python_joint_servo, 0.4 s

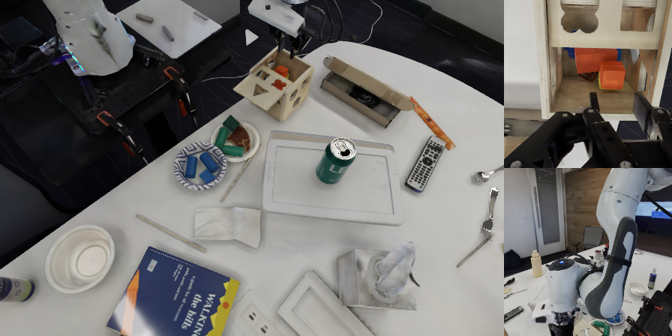R joints 22 28 22 -136 -27 162 -28, 326 376 177, 0 4 -100, -100 -7 0, 39. Camera 693 -178 728, -30 34 -89, 74 68 1
arm.servo_j([0.387, 0.491, 0.379, -2.378, -0.468, 2.833, -0.488])
arm.gripper.move(0.039)

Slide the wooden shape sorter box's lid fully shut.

arm.servo_j([0.418, 0.462, 0.378, -2.362, -0.447, 2.754, -0.457])
